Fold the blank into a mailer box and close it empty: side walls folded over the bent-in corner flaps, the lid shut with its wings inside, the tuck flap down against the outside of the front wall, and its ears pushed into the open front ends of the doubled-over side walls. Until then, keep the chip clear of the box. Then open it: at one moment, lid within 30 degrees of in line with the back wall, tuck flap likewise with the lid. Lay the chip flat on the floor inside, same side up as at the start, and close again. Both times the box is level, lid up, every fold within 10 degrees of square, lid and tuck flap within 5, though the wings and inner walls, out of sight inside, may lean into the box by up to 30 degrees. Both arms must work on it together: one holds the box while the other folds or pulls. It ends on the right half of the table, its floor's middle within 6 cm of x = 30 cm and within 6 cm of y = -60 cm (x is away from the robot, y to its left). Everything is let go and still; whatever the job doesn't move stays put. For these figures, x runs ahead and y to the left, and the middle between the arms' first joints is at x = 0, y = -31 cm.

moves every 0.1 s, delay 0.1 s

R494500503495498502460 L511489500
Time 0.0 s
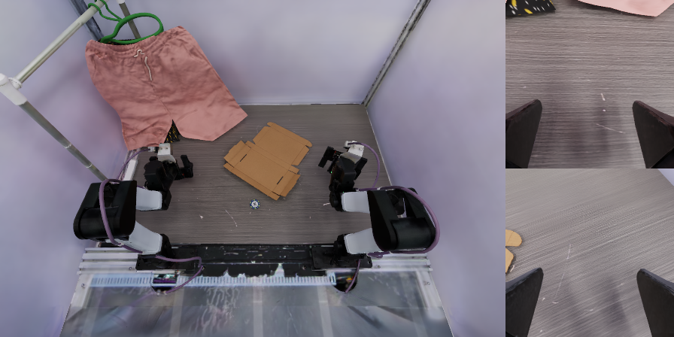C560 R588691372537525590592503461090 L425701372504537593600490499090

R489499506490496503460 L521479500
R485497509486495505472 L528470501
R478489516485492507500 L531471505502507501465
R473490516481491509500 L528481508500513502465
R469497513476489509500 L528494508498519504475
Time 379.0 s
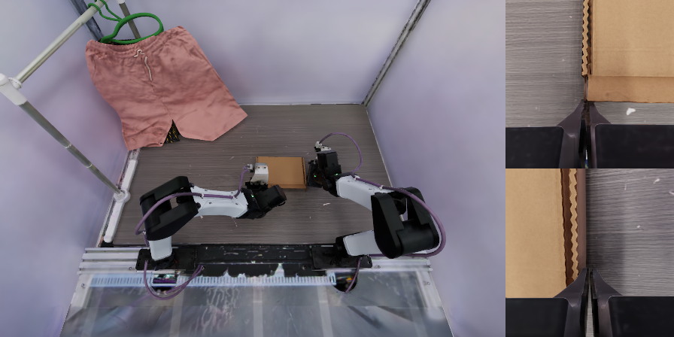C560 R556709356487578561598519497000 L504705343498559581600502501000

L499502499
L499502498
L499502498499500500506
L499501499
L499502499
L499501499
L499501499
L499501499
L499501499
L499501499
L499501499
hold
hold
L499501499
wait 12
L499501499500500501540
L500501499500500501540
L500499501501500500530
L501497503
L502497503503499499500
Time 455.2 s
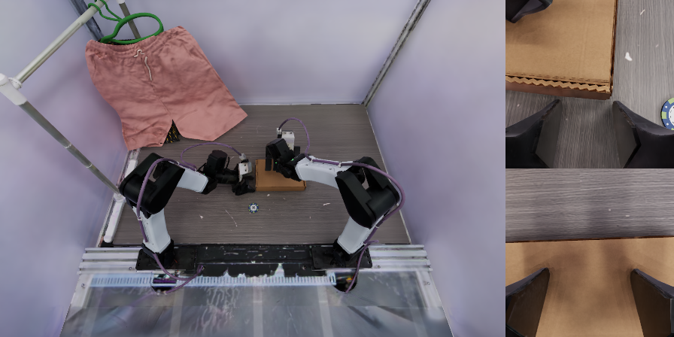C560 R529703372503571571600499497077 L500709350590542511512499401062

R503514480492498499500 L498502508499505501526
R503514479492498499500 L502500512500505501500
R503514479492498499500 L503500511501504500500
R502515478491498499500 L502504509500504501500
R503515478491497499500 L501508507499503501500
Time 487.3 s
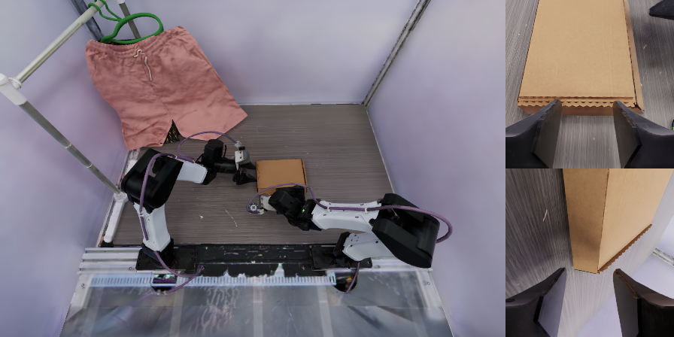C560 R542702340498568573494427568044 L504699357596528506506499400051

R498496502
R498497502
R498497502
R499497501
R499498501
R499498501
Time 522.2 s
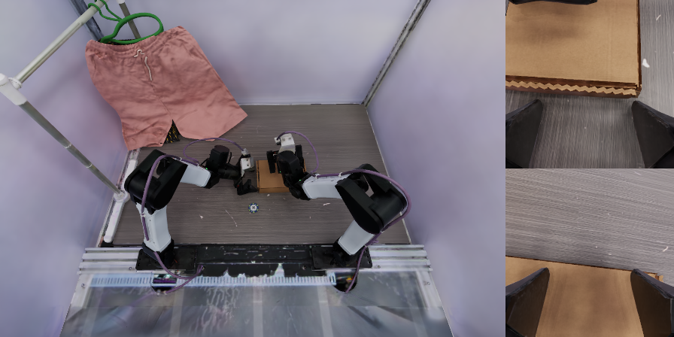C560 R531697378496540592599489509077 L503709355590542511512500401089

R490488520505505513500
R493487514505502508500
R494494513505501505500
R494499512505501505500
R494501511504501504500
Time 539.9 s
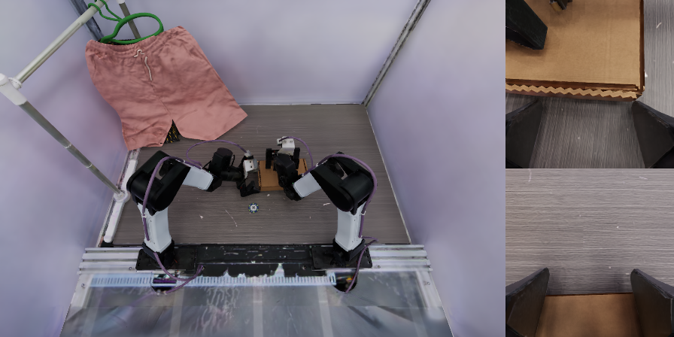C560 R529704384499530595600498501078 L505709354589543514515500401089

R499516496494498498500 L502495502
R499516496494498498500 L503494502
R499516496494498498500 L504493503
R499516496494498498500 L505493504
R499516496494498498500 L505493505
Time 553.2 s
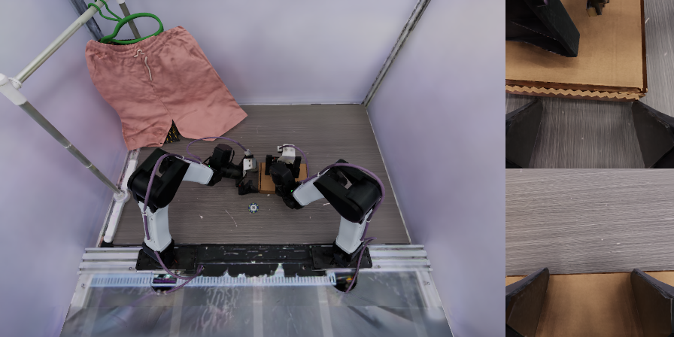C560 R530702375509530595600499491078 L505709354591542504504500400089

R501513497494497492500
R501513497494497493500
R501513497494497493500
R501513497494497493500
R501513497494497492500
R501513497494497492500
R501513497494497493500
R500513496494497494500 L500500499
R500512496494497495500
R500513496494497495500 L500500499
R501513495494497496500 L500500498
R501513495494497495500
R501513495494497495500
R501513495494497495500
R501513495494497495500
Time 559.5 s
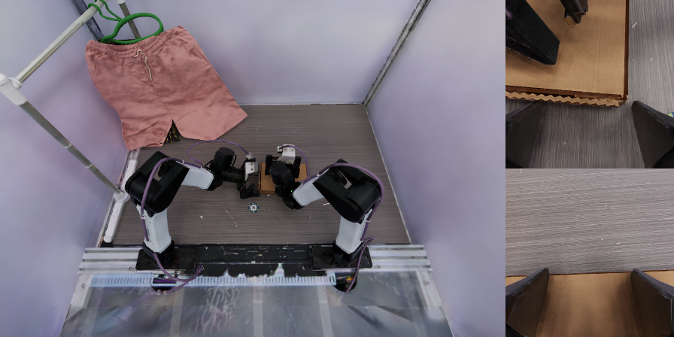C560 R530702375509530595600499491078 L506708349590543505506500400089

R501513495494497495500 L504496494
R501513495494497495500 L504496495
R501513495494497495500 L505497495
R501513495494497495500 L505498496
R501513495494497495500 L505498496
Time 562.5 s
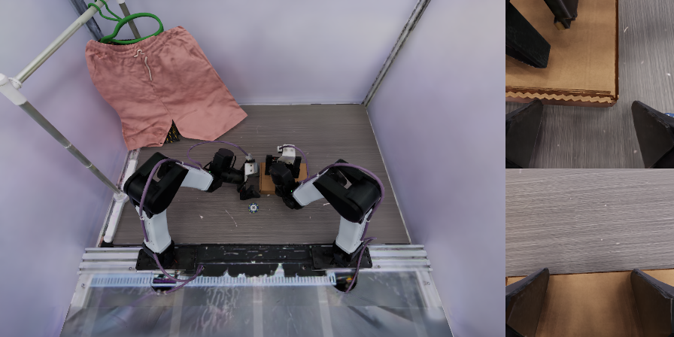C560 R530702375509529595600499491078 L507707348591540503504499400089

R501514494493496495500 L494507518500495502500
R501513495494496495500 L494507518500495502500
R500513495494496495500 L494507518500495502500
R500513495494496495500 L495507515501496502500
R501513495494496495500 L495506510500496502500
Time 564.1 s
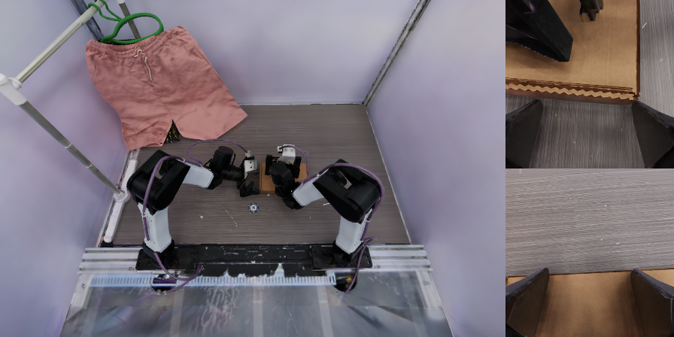C560 R530702375509529595600499491078 L506708352591541507507500400088

R500513495494496495500
R500513495494496495500
R500513495494496495500 L500500498
R500513495494496495500 L500500498
R501513495494496495500
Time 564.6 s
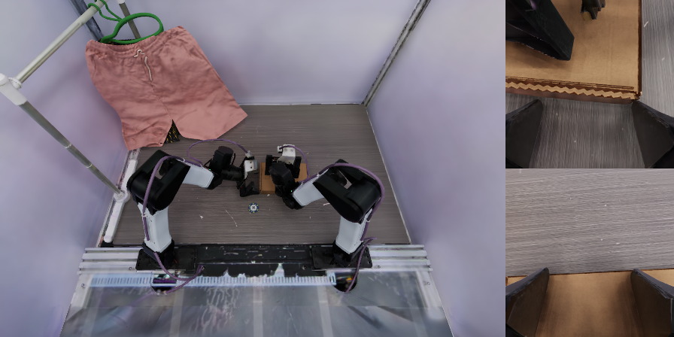C560 R530702375509529595600499491078 L506709352590542507508500400088

R500513495494496495500
R500513495494496495500
R500513495494496495500 L500499499
R501513495494496495500 L500497499
R500513495494496495500 L500496500
R501513495494496495500 L500495500
R500513495494496495500 L500493501
R500513495494496495500 L501491503
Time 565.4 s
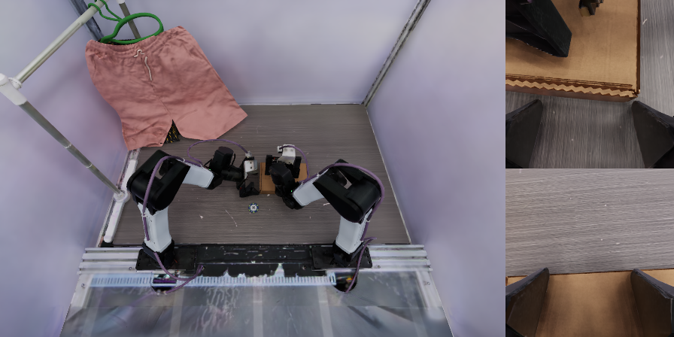C560 R530702375509529595600499491078 L505710352590543506508498400088

R500513495494496495500 L501490503
R500513495494496495500 L502489504
R501513495494496495500 L502489504
R501513495494496495500 L503489504502500498500
R500513495494496495500 L503489504502500498500
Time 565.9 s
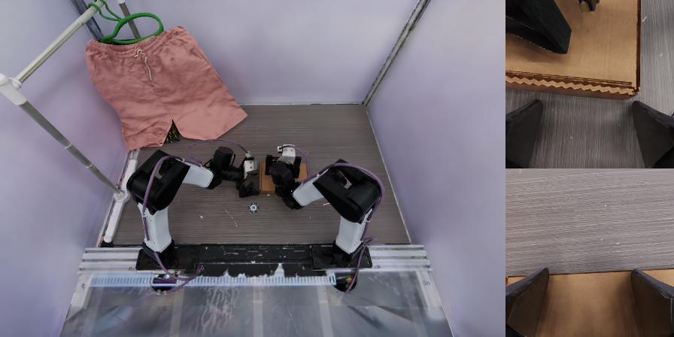C560 R530702375509529595600499491078 L505710352590544506508497400088

R500513495494496495500 L502489504502500498500
R500513495494496495500 L503489504502500498500
R501513495494496495500 L502490503502500498500
R501513495494496495500 L502491502
R500513495494496495500 L502493501
R500513495494496495500 L501497500
R500513495494496495500
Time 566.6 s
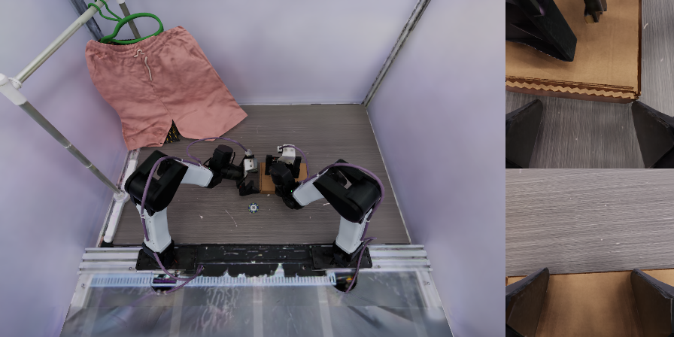C560 R530702375509529595600499491078 L506707353590542507508499400088

R501513495494496495500
R501513495494496495500
R500513495494496495500 L501500500
R500513495494496495500 L502500500
R500513495494496495500 L503500500
R501513495494496495500 L504500500
R500513495494496495500 L505500500
R500513495494496495500 L505501499
R501513495494496495500 L504502500
R500513495494496495500 L503502500
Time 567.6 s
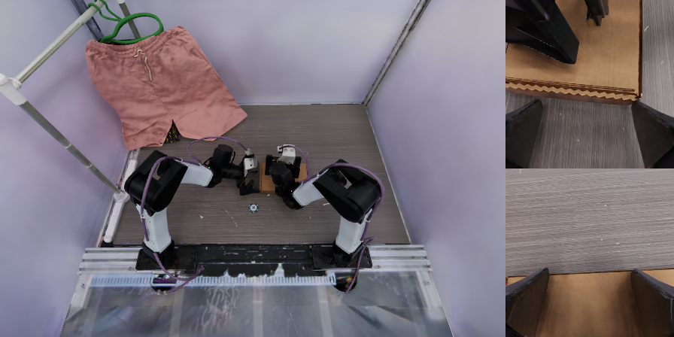C560 R530702375509529595600499491078 L506707353590542507509499400088

R500513495494496495500 L503502500
R500513495494496495500 L503502500
R501513495494496495500 L503502500
R501513495494496495500 L503502501
R500513495494496495500 L503502501
R500513495494496495500 L503501501
R500513495494496495500 L503501501
R501513495494496495500 L502502501
R501513495494496495500 L502502501
R500513495494496495500 L502501501
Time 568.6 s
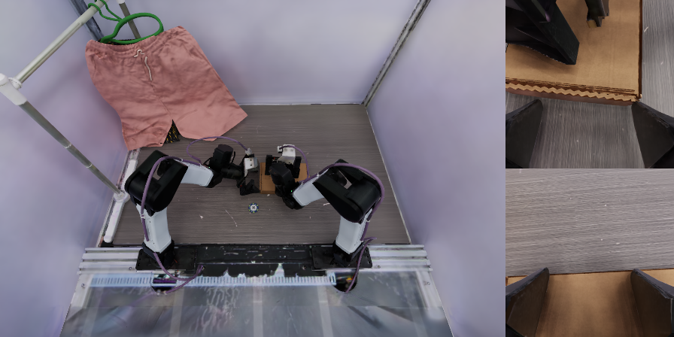C560 R530702375509529595600499491078 L506707353591542507509498400088

R500513495494496495500
R501513495494497495500
R501513495494497495500
R501513495494497495500
R501513495494497495500 L499500500
R501513495494497495500 L499500499
R501513495494497495500 L499500498
R501513495494497495500 L499500497
R501513495494497495500 L499500496
R501513495494497495500 L499499495
R501513495494497495500 L498499493
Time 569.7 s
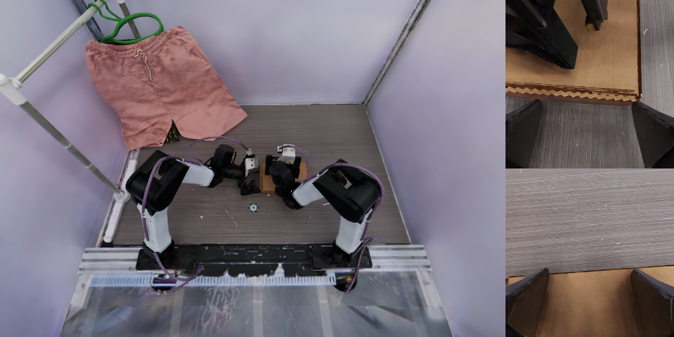C560 R530702375509529595600499491078 L507707353591542507508499400088

R501513495494497495500 L498499492
R501513495494497495500 L497499492
R501513495494497495500 L497499493
R501513495494497495500 L497499493
R501513495494497495500 L497499493
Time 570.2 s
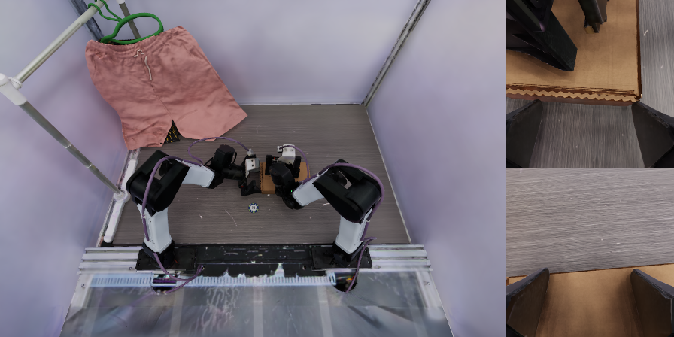C560 R530702375509529595600499491078 L507707353591542507508500400088

R501513495494497495500 L496499493
R501513495494497495500 L496499493
R501513495494497495500 L497499493
R501513495494497495500 L497500494
R501513495494497495500 L497501497
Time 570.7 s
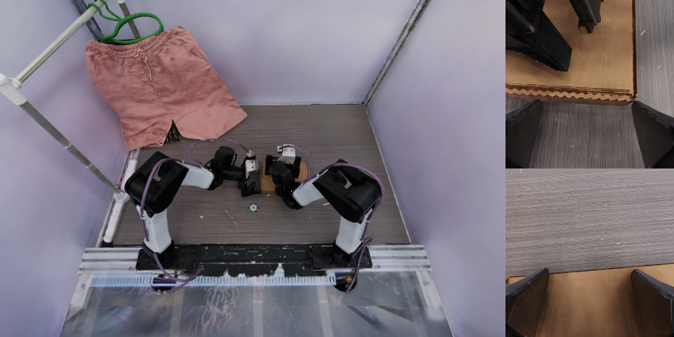C560 R530702375509530595600499491078 L507706351591541508509501400088

R501512495494497495500 L497502498
R501513495494497495500 L497502498
R501512495494497495500 L497502498
R501513495494497495500 L497502498
R501513495494497495500 L498502499
R501513495494497495500
R501513495494497495500
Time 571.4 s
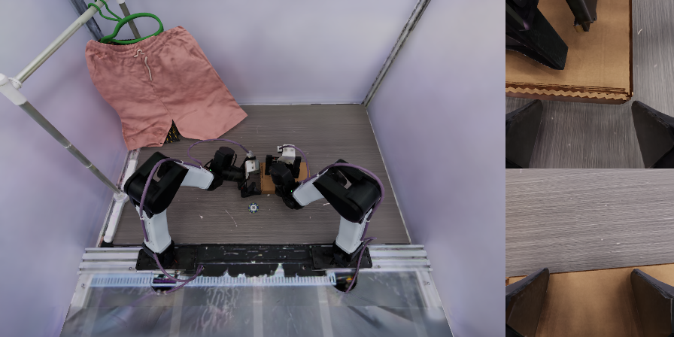C560 R530702375509530595600499491078 L507707351590542508509500400088

R501513495494497495500
R501513495494497495500
R501513495494497495500
R501513495494497495500
R501513495494497495500
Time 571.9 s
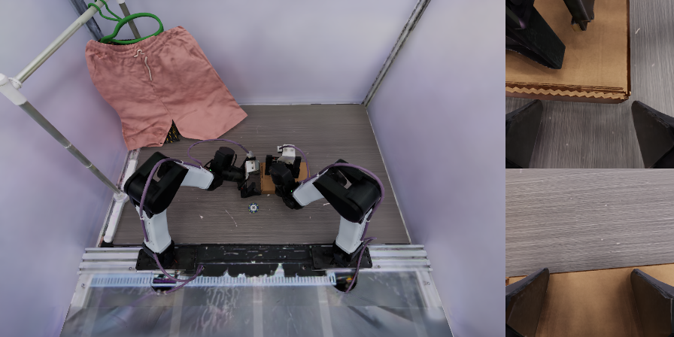C560 R530702375509530595600499491078 L507707350590542507508499400088

R501513495494497495500
R501510495493496495500 L498501501
R501507495492496494500 L496502501501501500500
R500503497493497494500 L495503501
R500499498493497494500 L493505501
R500495499493497494500 L495506501501499500500
R500491499494497495500 L496507501
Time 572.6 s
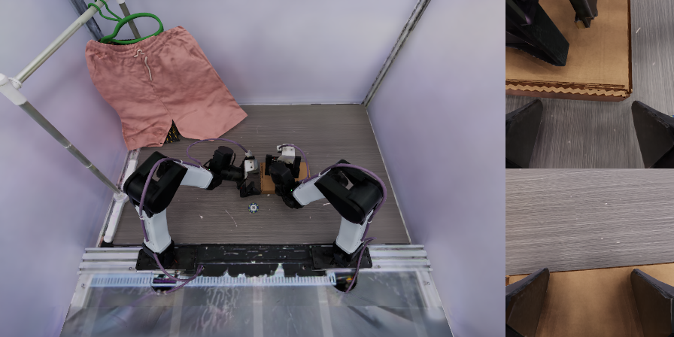C560 R530702374509532594600497492078 L506707351591542507508499400088

R500487499496497496500 L498507501
R500483501498498497500 L500506504501498501500
R499484503 L500507505
R498485504500498499500 L500508505
R499487501498497500500 L500508505
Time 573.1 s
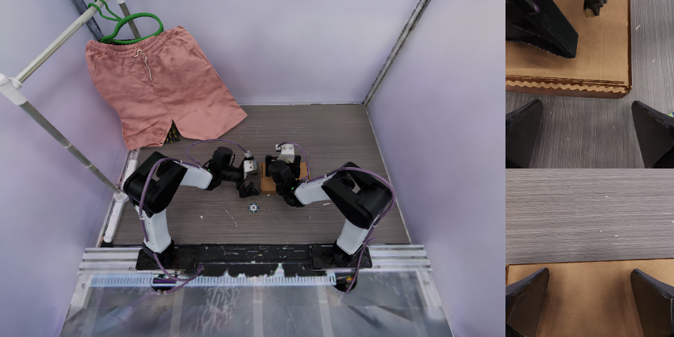C560 R530702372508537593600494494078 L506707350591542507508498400088

R501489497496495501500 L500508505
R504488494495494502500 L500508505
R507488493496494502500 L500508504
R508487497499497503500 L500508504
R506485502 L500506503
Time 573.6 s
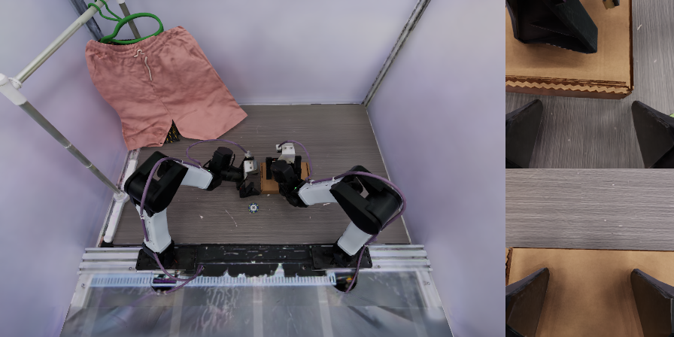C560 R530702368500544590600495502078 L506708351591542507509499400088

R504487507504501502500 L500503503
R504490508505502502500
R504493508505502502500
R504496508504502502500
R503499508504502501500
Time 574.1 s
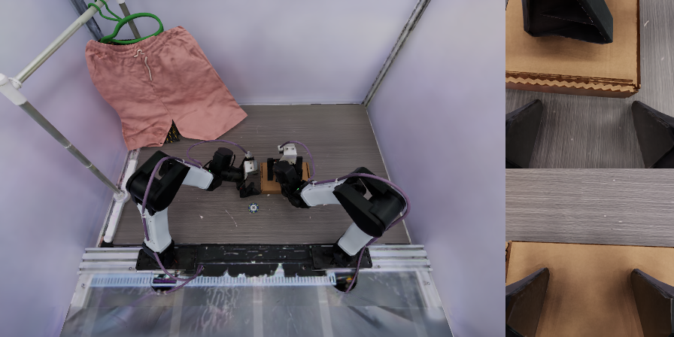C560 R530702368499543590600496503078 L506709352590543509510500401088

R504501508503502501500
R504504506503502500500
R505506505
R506509503
R507512501
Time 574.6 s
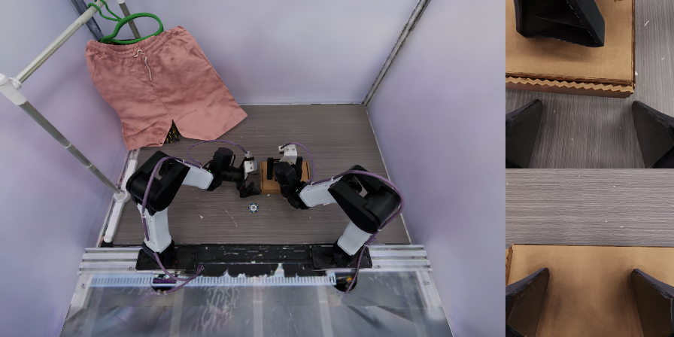C560 R530702370499539592600499501078 L506709352590543509510500401088

R507512500498501497500
R508513499497501496500
R508513498495500496500
R508513497495500496500
R508513497495500496500
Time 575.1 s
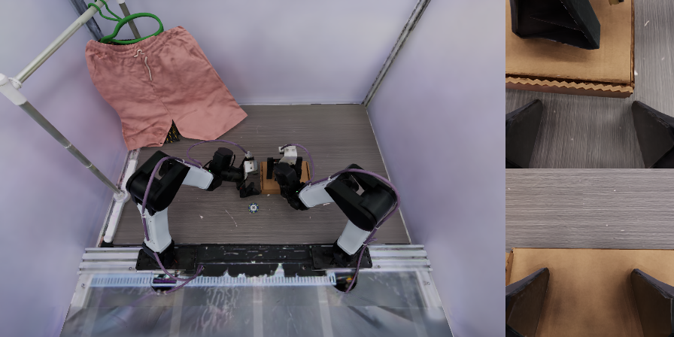C560 R530702370500537593600499501078 L506709352590543509510500401088

R508513497495500496500
R508513498495500496500
R508513497495500496500
R508513497495500496500
R508512498496500496500
R508512498496500497500
R508513496496500497500
R508514494495501496500
R508514493495501496500
R508514492495501496500
R508514491495501496500
R508514490495501496500
R508515489495501496500
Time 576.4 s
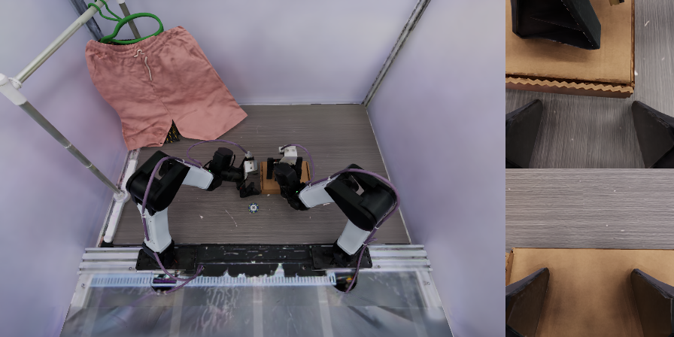C560 R530702370499537593600499501078 L506709352590542509510500401088

R507515487495501496500
R508515488495501496500
R508515489495501496500
R508515490494500496500
R508515490494500496500
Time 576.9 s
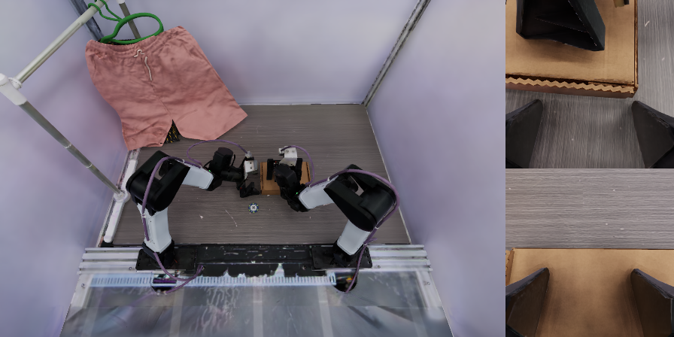C560 R530702370500536593600499501078 L506709352590543509510500401088

R507515490494500496500
R508515490494501496500
R508515491494501496500
R508515491494500496500
R507515491494500496500
R507515491494500496500
R508516490494501496500
R508516488494501497500
R508516487494501497500
R508516486494501496500
R508516487493500496500
R508517488493500496500
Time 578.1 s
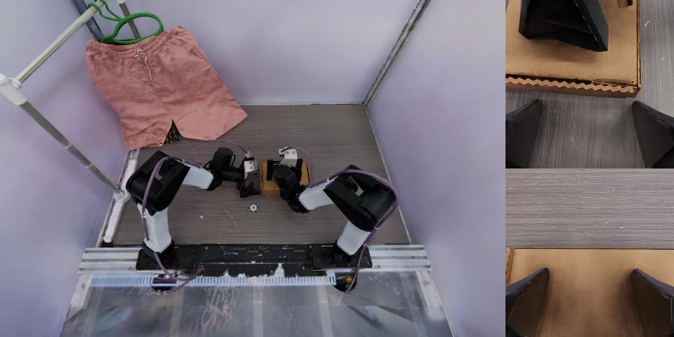C560 R530702369500535594600499500078 L506709352590543509510499401088

R508516489493500496500
R508516489493500496500
R508516491493500496500
R507516492493500495500
R507516492493500495500
R507516492493500495500
R507516492493500495500
R507516492493500495500
R507516492493500495500
R507516492493500495500
R507516492493500495500
R507516492493500495500
R507516492493500495500 L501500500
R507516492493500495500 L502500500
R507516492493500495500 L503500500
R507516492493500495500 L504501501
R507516492493500495500 L504501501
R507516492493500495500 L504502500
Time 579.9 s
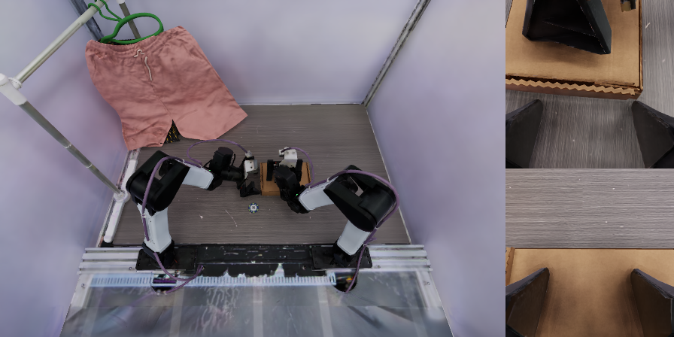C560 R530702369500535594600499500078 L506708352590542509510499401088

R507516492493500495500 L504503499
R507516492493500495500 L504503499
R507516492493500495500 L505503499
R507516492493500495500 L506503499
R507516492493500495500 L505503499
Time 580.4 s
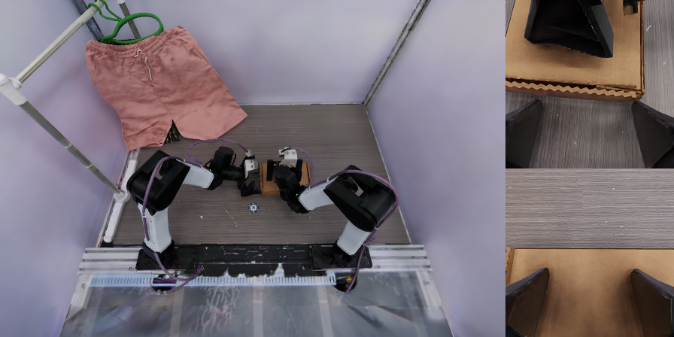C560 R530702369500535594600499500078 L507708353590542509510499401088

R507516492493500495500 L504503499
R507516492493500495500 L503502500
R507516492493500495500 L502502500
R507516492493500495500 L502502500
R507516492493500495500 L502502500
R507516492493500495500 L502502501
R507516492493500495500 L502502501
R507516492493500495500
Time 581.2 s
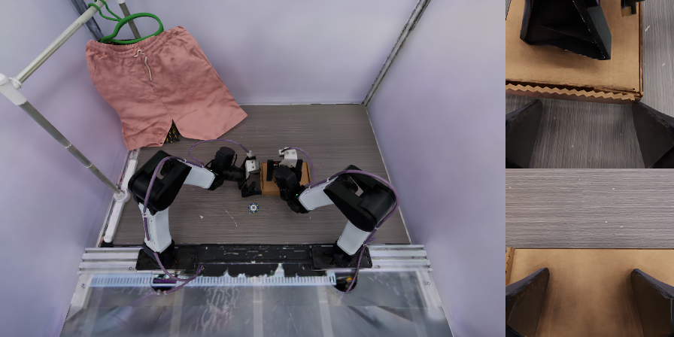C560 R530702369500535594600499500078 L507709352590543509511498401088

R507516492493500495500
R507516492493500495500 L502498501
R507516492493500495500 L502498500
R507516492493500495500 L501498501
R507516492493500495500 L501498501
